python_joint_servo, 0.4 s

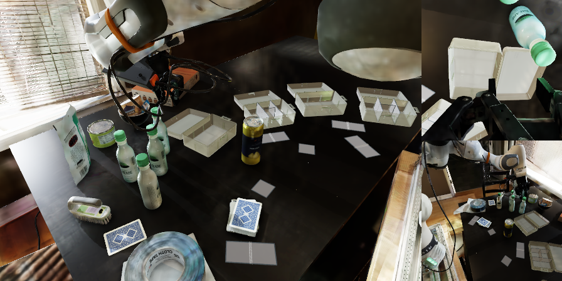R joints 58 62 -65 -92 42 122 72, 696 40 198, 7 -31 -95, 99 11 4, 51. Camera 195 495 546, 49 -63 -60, -80 -60 -3
arm.servo_j([1.011, 1.078, -1.136, -1.604, 0.733, 2.135, 1.255])
arm.gripper.move(0.051)

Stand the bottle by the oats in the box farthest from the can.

arm.servo_j([0.894, 1.203, -1.139, -1.302, 0.681, 1.927, 1.466])
arm.gripper.move(0.056)
